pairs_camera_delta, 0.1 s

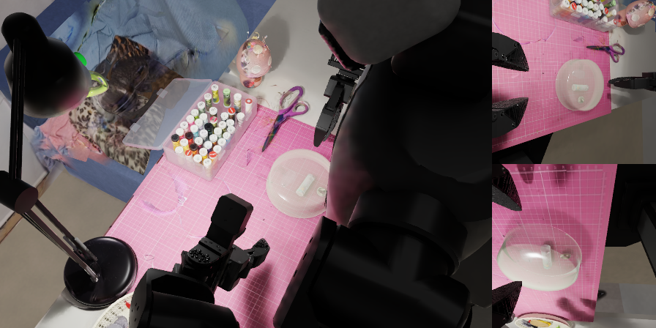R 167 -40 1082, -32 91 28, -31 18 -94, 92. L 11 137 884, 38 -15 91, 84 46 -28, 35. Camera 964, 0 -51 -86

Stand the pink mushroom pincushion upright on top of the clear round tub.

R: position x=-2 y=-35 z=+3 rotation rx=-5.9 ry=+8.5 rz=+8.4 grip=-1 | L: position x=+0 y=+0 z=+0 grip=+2
